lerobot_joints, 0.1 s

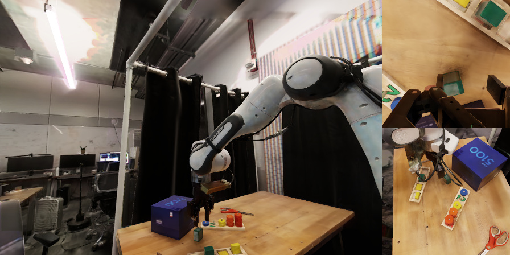R joints 6 13 12 -120 -4 135 5, 559 174 87, 3 0 -100, -25 97 -1, 57. Camera -74 489 392, 90 -41 14, -40 -91 -4
{"j1.pos": 6.1, "j2.pos": 13.0, "j3.pos": 11.5, "j4.pos": -120.0, "j5.pos": -3.6, "j6.pos": 134.9, "j7.pos": 5.1, "grip.pos": 70}

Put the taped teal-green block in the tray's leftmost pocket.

{"j1.pos": 4.5, "j2.pos": 20.9, "j3.pos": 12.3, "j4.pos": -110.1, "j5.pos": -4.5, "j6.pos": 130.2, "j7.pos": -10.8, "grip.pos": 69}
